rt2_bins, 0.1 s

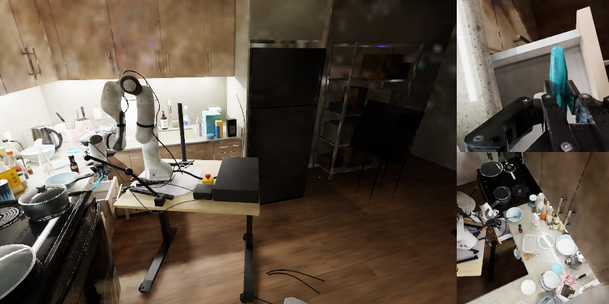R 312 121 31, 29 -31 -90, -96 -13 -26, 20. Camera -669 1399 792, 8 -92 -39, -100 -9 0

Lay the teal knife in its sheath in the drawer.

0 128 129 118 129 127 127 255
